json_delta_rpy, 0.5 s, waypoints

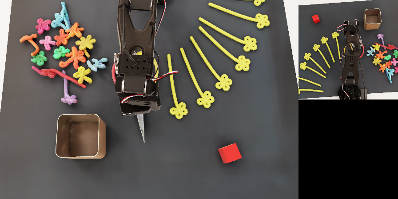R 273 -17 12, 3 0 -100, -21 98 0, 13. Camera 385 14 561, -24 -1 -97, -4 100 0

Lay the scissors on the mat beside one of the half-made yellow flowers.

{"arm": {"position": {"x": -1.2, "y": 4.6, "z": 16.5}, "rotation": {"roll": 0.1, "pitch": 3.4, "yaw": -0.2}, "grip": 0.21}}
